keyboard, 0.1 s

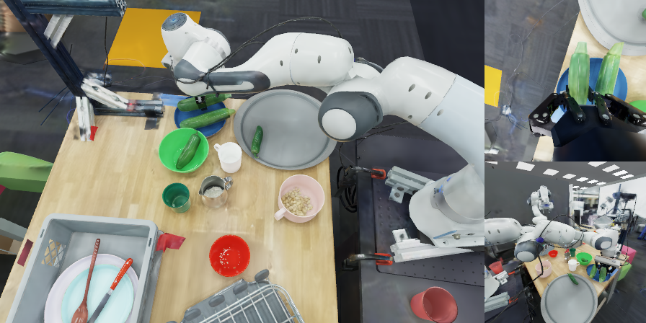R -138 872 674, 10 99 4, 23 1 -97, 45. Camera 909, 0 89 45, 100 0 0

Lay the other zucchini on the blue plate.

> x41
